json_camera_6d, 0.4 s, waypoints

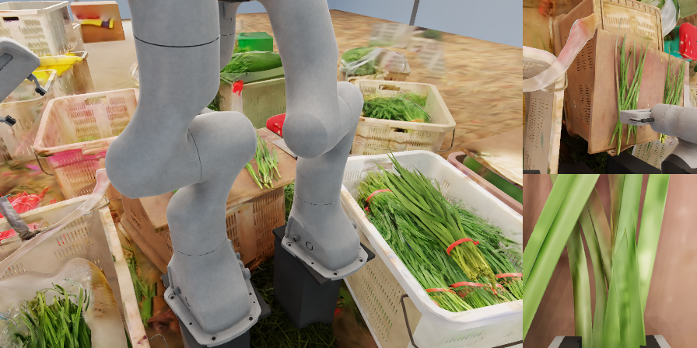R -217 33 1025, 0 84 55, 84 -30 46, 30. L -519 -151 705, 46 51 72, 67 -74 9, 78. Camera 603, 0 -84 -55
{"right": {"position": [-0.217, 0.033, 1.025], "rotation": [-0.547, -0.458, 0.701, 0.837, -0.300, 0.458], "gripper": 0.030}, "left": {"position": [-0.519, -0.151, 0.705], "rotation": [-0.581, -0.443, 0.683, 0.669, -0.738, 0.090], "gripper": 0.078}}

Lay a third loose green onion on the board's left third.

{"right": {"position": [-0.193, -0.025, 1.018], "rotation": [-0.516, -0.465, 0.720, 0.857, -0.279, 0.434], "gripper": 0.030}, "left": {"position": [-0.519, -0.151, 0.705], "rotation": [-0.581, -0.443, 0.683, 0.669, -0.738, 0.090], "gripper": 0.078}}
